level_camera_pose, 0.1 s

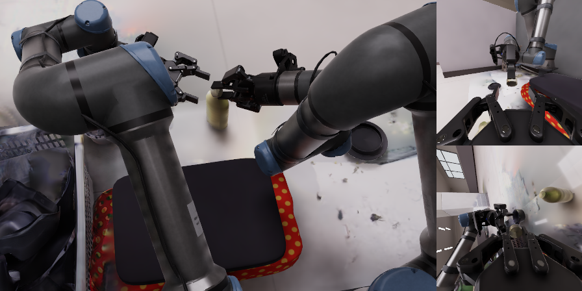R 2 930 703, -83 46 32, 42 89 -18, 31. L -40 938 714, 93 9 -36, -36 1 -93, 70. Camera 1213, 0 86 51, 100 0 0
R501733426417546532542589482031 L490734429593509464464501407070

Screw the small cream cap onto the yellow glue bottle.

R501734427422553532548585477000 L489737431593510464464499407082
